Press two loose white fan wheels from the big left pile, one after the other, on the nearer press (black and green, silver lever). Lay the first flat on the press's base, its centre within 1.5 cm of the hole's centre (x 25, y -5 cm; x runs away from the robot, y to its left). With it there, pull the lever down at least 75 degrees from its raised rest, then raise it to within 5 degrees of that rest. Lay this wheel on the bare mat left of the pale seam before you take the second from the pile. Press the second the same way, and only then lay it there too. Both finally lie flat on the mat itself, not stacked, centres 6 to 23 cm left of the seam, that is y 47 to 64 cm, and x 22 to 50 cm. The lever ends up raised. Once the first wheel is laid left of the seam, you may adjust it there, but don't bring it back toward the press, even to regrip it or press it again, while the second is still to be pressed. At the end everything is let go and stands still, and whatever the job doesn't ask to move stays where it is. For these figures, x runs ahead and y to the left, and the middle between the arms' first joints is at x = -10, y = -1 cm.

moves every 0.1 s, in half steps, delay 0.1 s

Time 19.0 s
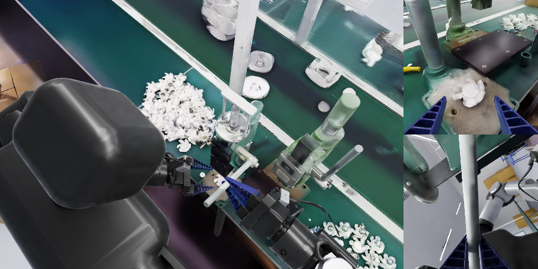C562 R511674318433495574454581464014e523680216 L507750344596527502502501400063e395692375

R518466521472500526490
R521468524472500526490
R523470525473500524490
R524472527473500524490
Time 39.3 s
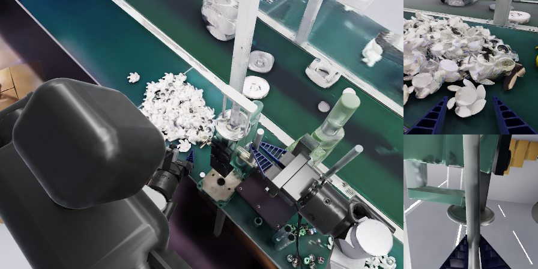C562 R525661333434504575426513434014e540664225 L482763381534528590594499465059e407708340

L500504516
L500504516
L500504516
L499502513
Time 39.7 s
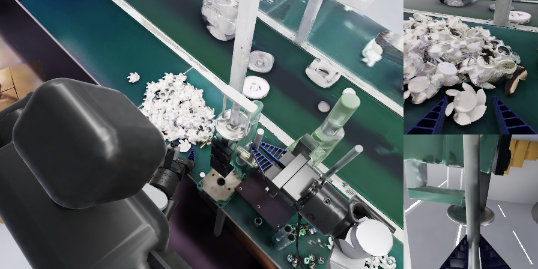C562 R525661333434504575426513434014e540664225 L483764383534528590593499465059e407708341

L498500509e508498509
L495500506e508498509
L496498505
hold
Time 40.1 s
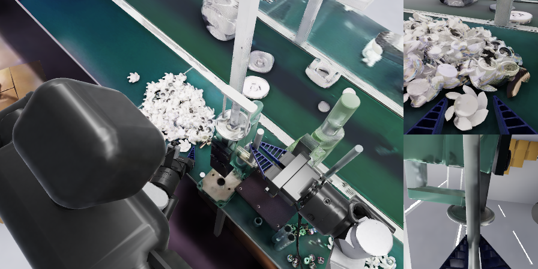C562 R525661333434504575426513434014e540664225 L483764384534528590594500465059e408708342

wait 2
L499500502502498501495
L499500502502498501495
L501500498500500500494
L500502500500500500494
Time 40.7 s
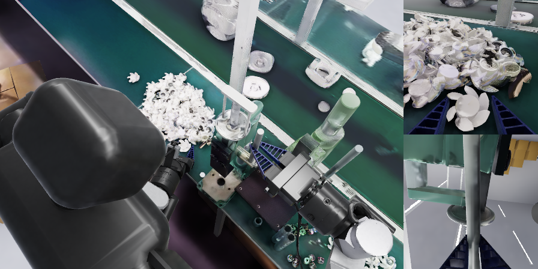C562 R525661333434504575426513434014e540664225 L482764384533527590594500465053e408707342

L500502500500500500494
L500502500500500500494
L501500498500500500494
L501500498500500500494
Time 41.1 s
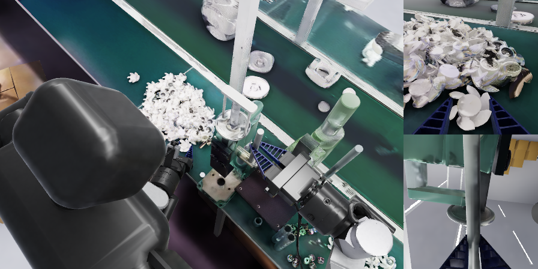C562 R525661333434504575426513434014e540664225 L482764384533527590594500465046e408707342

L501500498500500500494
L500500500500500500495
L500500500500500500495
L496494486500500500507
L490488475
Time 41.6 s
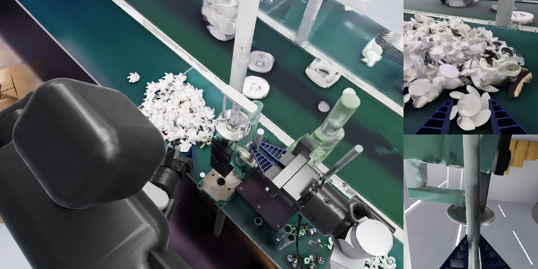C562 R525661333434504575426513434014e540664225 L482764384533527590594500466045e408708342

L493492478
L495474482
L493450481
L495466488
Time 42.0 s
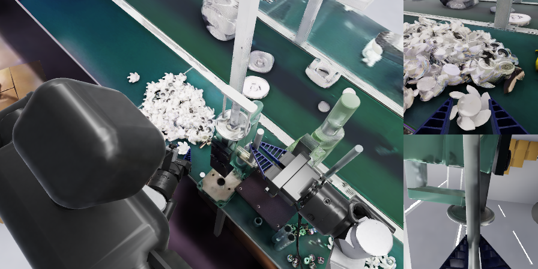C562 R525661333434504575426513434014e540664225 L481758379533527590594501466045e406708341

L497490495
hold
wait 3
L508496491500516500500
L519492482500530500500
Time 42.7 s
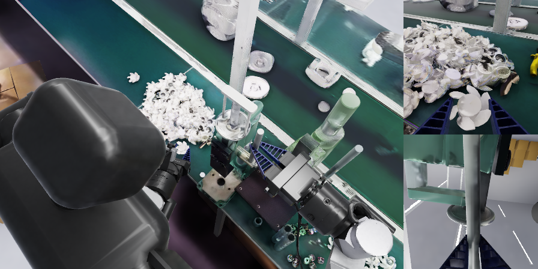C562 R525661333434504575426513434014e540664225 L481756378537527589592500461045e403707343

L523490477500536500500
L525488477500536500500
L525488477500536500500
L527488476498536499500
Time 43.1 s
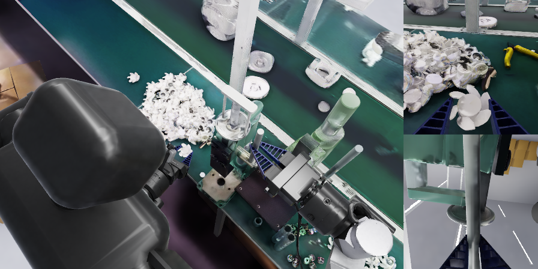C562 R525661333434504575426513434014e540664225 L486755373559528576579501439045e396704352

L525488474498536499500
L527488473500536500500
L529488473501536498500
L531490471501536498500
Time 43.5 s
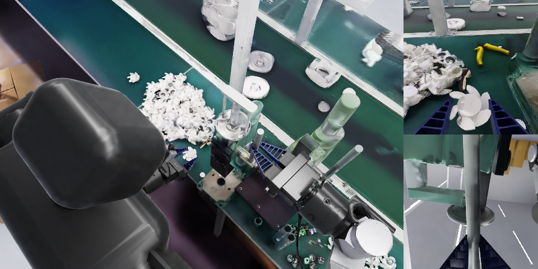C562 R525661333434504575426513434014e540664225 L491753368577528558560500420045e392700362

L529492470500534500500
L530492468498534499500
L534492464498536499500
L536494462500536500500
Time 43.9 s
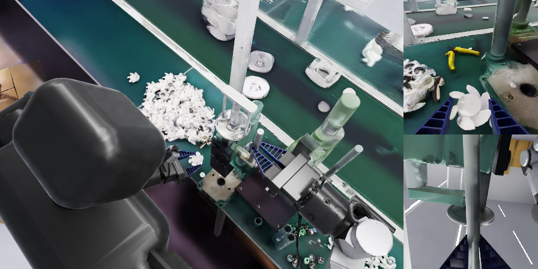C562 R525661333434504575426513434014e540664225 L497751361589528536538500407045e392695370

L542498455500536500500e516488522
L546504447500534500500e522494514
L529502473501518498500
L531504471501516498500
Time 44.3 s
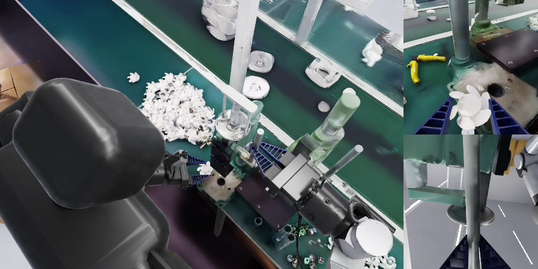C562 R525661333434504575426513434014e540664225 L505751352595527517517500401045e396693374

L536512462499520502500
L536508465500518500500
L525506477500512500500
L523510486500508500500
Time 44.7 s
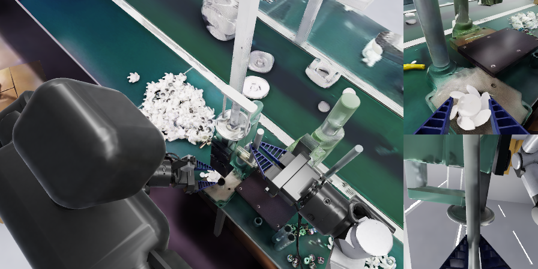C562 R525661333434504575426513434014e540664225 L511753346596528505505500400045e401693375

L524510494
L520510496
L517508496
L515508498
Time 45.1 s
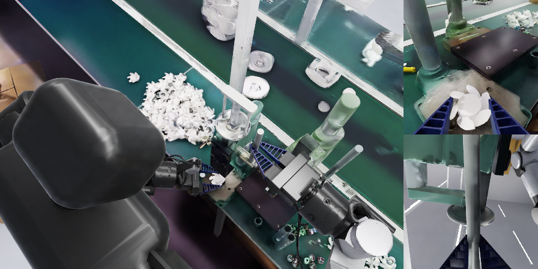C562 R525661333434504575426513434014e540664225 L515755345596528504504501400045e404694374

L515506498498502499500
L514504499
L514504499
L513504498
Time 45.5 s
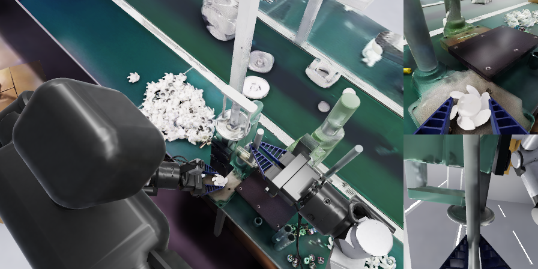C562 R525661333434504575426513434014e540664225 L517757344596528503503500400045e406695373

L508500499
L504498501
hold
hold
L503500500500502500519
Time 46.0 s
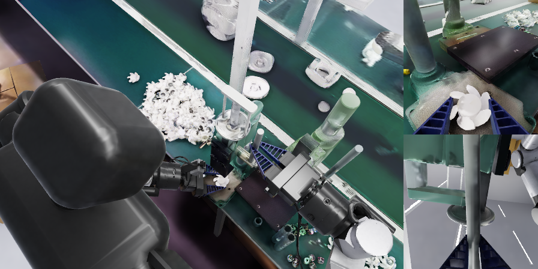C562 R525661333434504575426513434014e540664225 L518757344596527503503500400045e407695372

L503500500500502500519
L502500501500500500511
hold
hold
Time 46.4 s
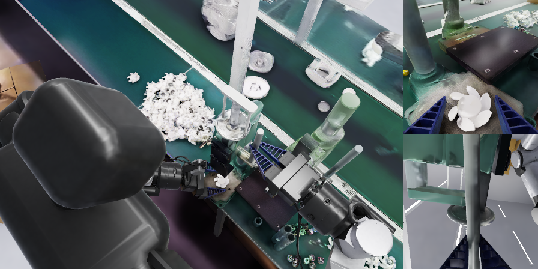C562 R525661333434504575426513434014e540665224 L518757344596527502502500400064e407695373

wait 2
R488504487512500489490 L492492501
R477506475525500477490 L484484500
R471512469528500474490 L476480500
R471514469528500474490 L470478498
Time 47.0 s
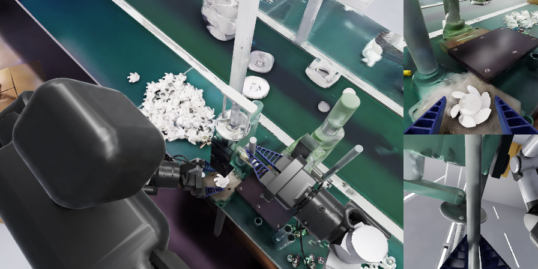C562 R522662329434501575429532438014e537667221 L515754344596527502502500400064e404694374

R471518469528500474490 L467480498
R473520471528500474490 L469484496
R474524472528498474490 L471488496
R474526472528498474490 L474490496
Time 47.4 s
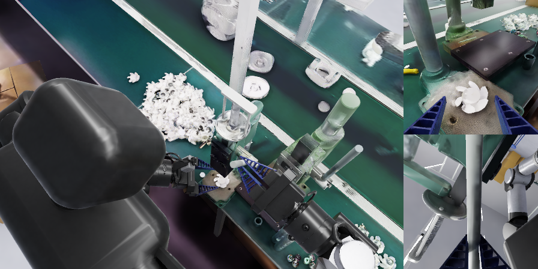C562 R516666324434498575438558448014e531673217 L509751344596527502502500400064e400692376

R477528475525500474490 L484494497
R479530476525500474490 L493498499
R479534476528500474490
R480536480528500474490
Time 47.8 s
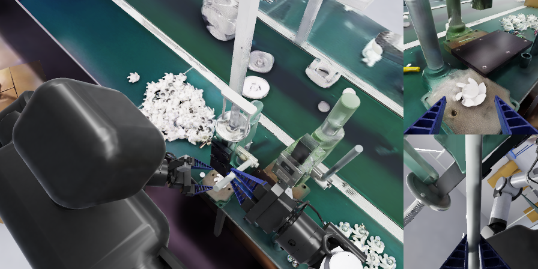C562 R512672319434495575452579462014e525679216 L508750344596527502502500400064e398691377

R483536483527500476490
R485538484527498473490
R486540485527500473490
R489540488527500476490
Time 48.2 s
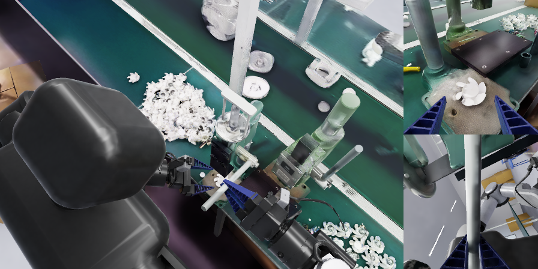C562 R509680315433493573469593481014e519684217 L507750344596527502502500400064e398691377

R491540489527500476490
R492540491528500474490
R494542495528498474490
R497540497527498476490
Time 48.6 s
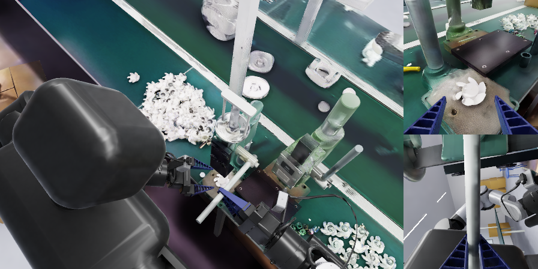C562 R507689314431491572488599501014e516689219 L507750344596527502502500400064e398691377

R498522499515498486490
R498506499
R498484499488500511490
R500466500475500523490
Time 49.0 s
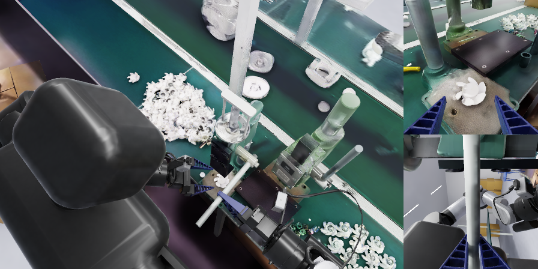C562 R507691314431491571491600503014e515690221 L507750344596527502502500400064e398691377

R503454503475500526490
R505456504475500526490
R506456508473500524490
R508456509473500524490
